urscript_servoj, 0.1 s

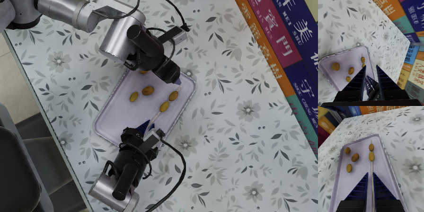R joints 5 -22 28 -117 -19 46 -78, 338 -54 35, 61 46 -64, 39 -88 -27, 17. L joints -52 40 -40 -95 60 67 17, 459 27 145, 33 -44 -83, 29 -80 53, 33. Camera 352 -67 1307, 3 4 -100, 89 -45 1
servoj([0.0789, -0.3761, 0.4908, -2.0344, -0.3245, 0.8055, -1.3681]) # right
rq_move(214) # right
servoj([-0.9005, 0.6987, -0.7060, -1.6578, 1.0447, 1.1614, 0.2896]) # left
rq_move(173) # left

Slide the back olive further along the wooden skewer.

servoj([0.0500, -0.4551, 0.4181, -2.1570, -0.4135, 0.9138, -1.3432]) # right
rq_move(198) # right
rq_move(171) # left
